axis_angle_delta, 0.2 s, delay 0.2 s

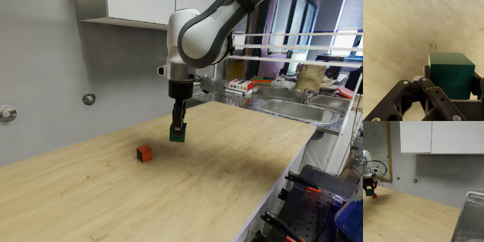R 515 135 107, 2 0 -100, -59 81 -1, 51. Camera 119 557 370, 63 -69 -37, -73 -68 2

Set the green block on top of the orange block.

position: 8.4 7.4 1.8; rotation: -0.03 0.18 -0.98 8.9; gripper: 1.1
